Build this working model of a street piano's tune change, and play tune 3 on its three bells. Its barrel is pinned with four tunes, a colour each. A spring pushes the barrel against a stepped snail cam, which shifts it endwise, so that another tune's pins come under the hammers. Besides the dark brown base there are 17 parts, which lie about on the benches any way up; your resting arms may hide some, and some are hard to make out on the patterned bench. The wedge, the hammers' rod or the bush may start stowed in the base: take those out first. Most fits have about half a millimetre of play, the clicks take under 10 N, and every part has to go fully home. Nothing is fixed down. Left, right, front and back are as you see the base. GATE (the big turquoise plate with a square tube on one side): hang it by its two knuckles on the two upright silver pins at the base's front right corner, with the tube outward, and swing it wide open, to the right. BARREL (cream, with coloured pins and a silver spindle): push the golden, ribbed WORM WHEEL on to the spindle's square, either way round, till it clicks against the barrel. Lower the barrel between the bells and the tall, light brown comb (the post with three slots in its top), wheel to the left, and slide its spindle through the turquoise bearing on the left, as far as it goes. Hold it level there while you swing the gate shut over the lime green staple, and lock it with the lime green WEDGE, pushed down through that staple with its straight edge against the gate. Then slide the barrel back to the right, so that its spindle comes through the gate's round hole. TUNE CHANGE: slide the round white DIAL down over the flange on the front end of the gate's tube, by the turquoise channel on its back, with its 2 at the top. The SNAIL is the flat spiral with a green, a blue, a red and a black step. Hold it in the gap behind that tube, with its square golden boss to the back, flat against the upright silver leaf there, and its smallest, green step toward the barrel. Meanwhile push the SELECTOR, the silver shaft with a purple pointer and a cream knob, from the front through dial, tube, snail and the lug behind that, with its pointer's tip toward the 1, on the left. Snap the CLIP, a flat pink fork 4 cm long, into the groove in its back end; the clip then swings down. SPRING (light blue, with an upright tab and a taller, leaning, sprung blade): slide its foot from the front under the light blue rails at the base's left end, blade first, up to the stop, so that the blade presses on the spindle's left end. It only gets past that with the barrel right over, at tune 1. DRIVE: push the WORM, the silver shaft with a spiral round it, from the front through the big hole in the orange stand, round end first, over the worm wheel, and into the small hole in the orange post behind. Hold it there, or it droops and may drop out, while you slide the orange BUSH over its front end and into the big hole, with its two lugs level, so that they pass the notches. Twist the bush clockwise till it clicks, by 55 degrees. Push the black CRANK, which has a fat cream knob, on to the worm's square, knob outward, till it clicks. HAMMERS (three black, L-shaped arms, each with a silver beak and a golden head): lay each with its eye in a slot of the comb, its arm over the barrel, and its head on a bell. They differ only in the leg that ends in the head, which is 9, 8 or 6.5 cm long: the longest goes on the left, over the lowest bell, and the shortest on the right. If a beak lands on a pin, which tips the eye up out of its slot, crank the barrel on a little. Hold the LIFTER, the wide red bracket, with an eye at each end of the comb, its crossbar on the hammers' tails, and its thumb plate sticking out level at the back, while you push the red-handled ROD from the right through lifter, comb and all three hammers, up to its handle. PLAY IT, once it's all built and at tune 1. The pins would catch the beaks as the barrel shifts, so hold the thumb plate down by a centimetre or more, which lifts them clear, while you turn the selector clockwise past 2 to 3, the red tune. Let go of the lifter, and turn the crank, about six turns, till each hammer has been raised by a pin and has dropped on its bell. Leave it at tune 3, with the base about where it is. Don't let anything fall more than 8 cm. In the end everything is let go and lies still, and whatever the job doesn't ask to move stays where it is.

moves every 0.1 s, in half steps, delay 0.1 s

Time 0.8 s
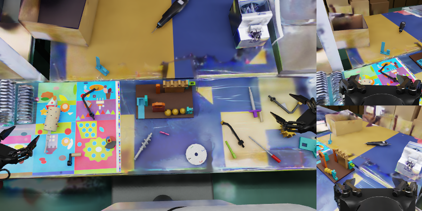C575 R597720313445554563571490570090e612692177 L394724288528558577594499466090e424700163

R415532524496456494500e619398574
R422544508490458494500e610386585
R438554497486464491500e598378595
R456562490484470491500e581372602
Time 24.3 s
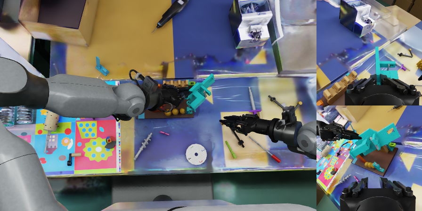C575 R558744302429564529567548557029e647635218 L532738326571563533561469428010e416629292

R557510519519476485500 L540502492517530515491
R555508519521474485500 L543510486517530515491
R553508518521474485500 L543518482517530513491
R549510516519476485500 L537540482515528513491e543524516
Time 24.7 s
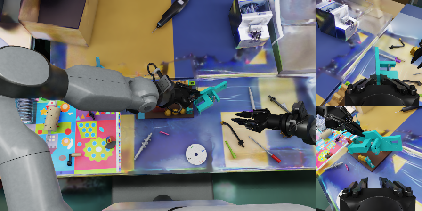C575 R569746305431568525558531575029e647636219 L542740323571566525545484412010e427626296

R545508516517478487500 L533556487513524513491e537544514
R531504513512484491500 L526550491510516508491
R529504513512486493500 L518542493508514504491
R528504509512484493500 L508544496506512504491e508542502
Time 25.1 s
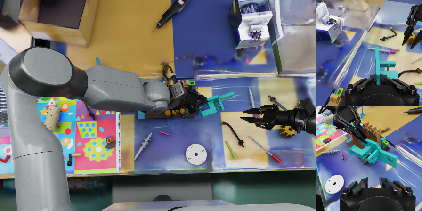C575 R577748307433571523548518586029e647636220 L548749319570569520531496405010e435632298

R530506509510488492500 L502544496506510506491e498548500
R522504509508490494500 L504532498504506504491
R512502505504494496500 L504516500
R512502507504494496500 L496512498
